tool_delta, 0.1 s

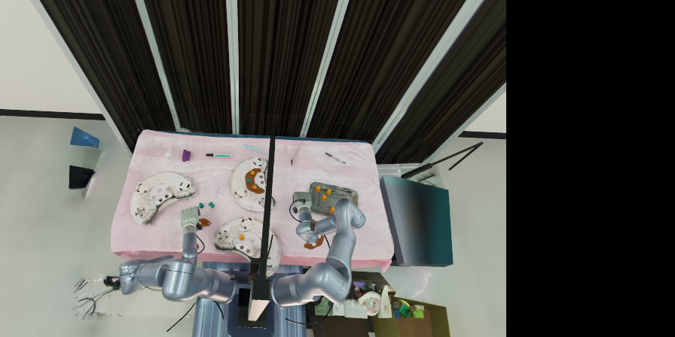R 242 1325 565, -37 93 0, 1 0 100, 29, tips -20 94 119, -36 122 139, -40 79 98, -50 82 79, -68 78 74. L -223 1323 485, 33 94 9, -26 -1 97, 59, tips -9 82 127, 6 134 142, 15 78 86, 28 81 72, 46 79 68. Camera 1382, 2 86 51, 100 -3 0

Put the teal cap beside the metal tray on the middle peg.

R492506499498500505506i500500500 L500500500500500500499m500500500r500500500
